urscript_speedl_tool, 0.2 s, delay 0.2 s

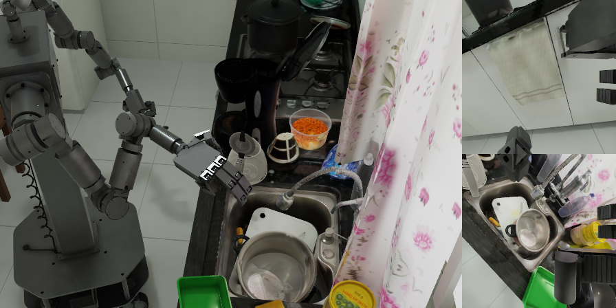R -15 1190 1163, 47 85 22, -29 -8 95, 123, tips -60 -28 152, -102 -168 146, -78 -190 142, -5 -90 64. L -345 1686 2073, 68 47 56, 59 9 -80, 122, tips -62 50 146, -92 188 127, -71 214 122, -11 105 32. Base. Head 0 48. Camera 1516, 0 68 73, 100 0 0

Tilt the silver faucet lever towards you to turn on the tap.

speedl(in_tool([0.000, 0.000, 0.000, 0.00, 0.00, 0.00]), a=5) # right
rq_move(2) # right
set_thumb([0.000, 0.000, 0.000]) # right
set_index([0.000, 0.000, 0.000]) # right
set_middle([0.000, 0.000, 0.000]) # right
set_ring([0.000, 0.000, 0.000]) # right
speedl(in_tool([0.000, 0.000, 0.000, 0.00, 0.00, 0.00]), a=5) # left
rq_move(10) # left
set_thumb([0.000, 0.000, 0.000]) # left
set_index([0.000, 0.000, 0.000]) # left
set_middle([0.000, 0.000, 0.000]) # left
set_ring([0.000, 0.000, 0.000]) # left
set_base([0.046, 0.003, 0.09])
set_head([0.00, 0.00])
